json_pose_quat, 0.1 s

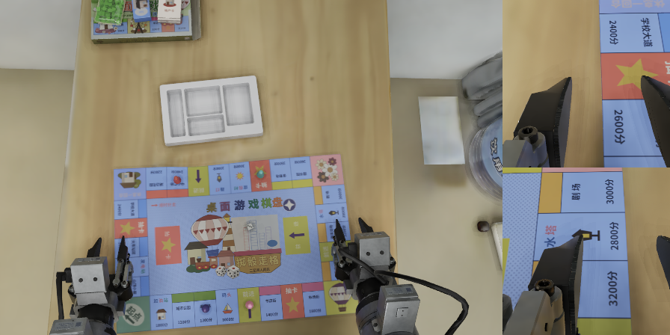R 360 -196 34, 74 4 -68, 5 -100 0, 39. L 333 210 32, 76 5 -65, 6 -100 0, 39. Camera 290 3 850, 20 -4 -98, -1 -100 4
{"right": {"position": [0.360, -0.196, 0.034], "rotation": [0.012, -0.915, -0.024, -0.402], "gripper": 0.039}, "left": {"position": [0.333, 0.210, 0.032], "rotation": [0.013, -0.907, -0.028, -0.420], "gripper": 0.039}}

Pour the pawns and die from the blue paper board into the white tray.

{"right": {"position": [0.359, -0.196, 0.033], "rotation": [0.012, -0.916, -0.025, -0.401], "gripper": 0.038}, "left": {"position": [0.333, 0.211, 0.032], "rotation": [0.014, -0.907, -0.025, -0.420], "gripper": 0.038}}
